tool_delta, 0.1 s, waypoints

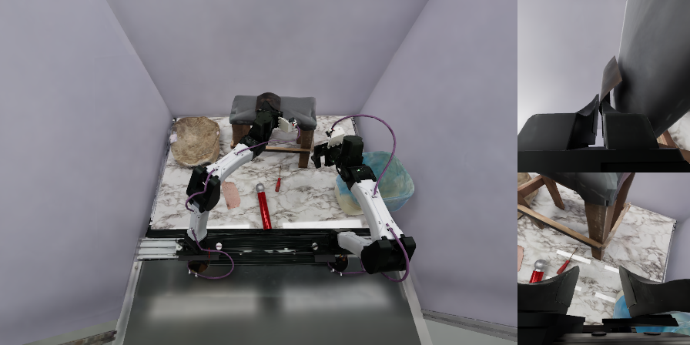R 269 738 479, -29 51 81, 93 -5 36, 83. L 34 641 669, 33 3 94, 5 100 -4, 4. Camera 978, -1 89 46, 100 1 0

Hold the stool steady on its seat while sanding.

R500500500498500500501 L499508499501500500512
